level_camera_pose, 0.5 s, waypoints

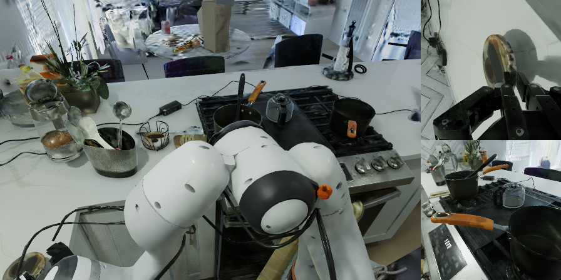R -451 703 300, -64 52 57, 39 86 -34, 10. Camera 758, 0 63 78, 100 0 0
R387676325436552557539586466010

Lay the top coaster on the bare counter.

R385680325436552556539586466000
